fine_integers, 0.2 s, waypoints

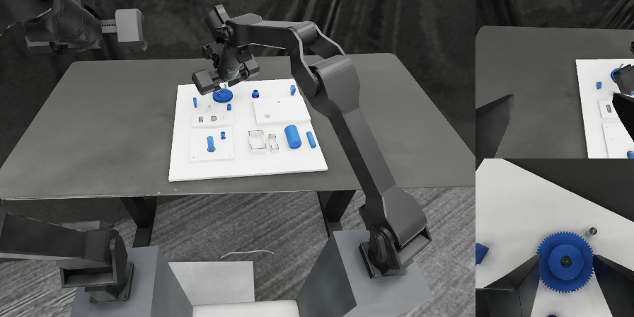R 528 25 47, 43 20 -88, 45 -89 2, 45. L 357 245 276, 75 -1 -66, -1 -100 0, 86. Camera -171 32 533, 65 -4 -76, -8 -100 -1
52846,2504,4740,-28763,-6837,-7349,4500,35727,24494,27640,28556,-116,12918,8600

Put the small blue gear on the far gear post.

52887,2436,5138,-28724,-6857,-7414,4479,35735,24498,27661,28553,-129,12945,8600
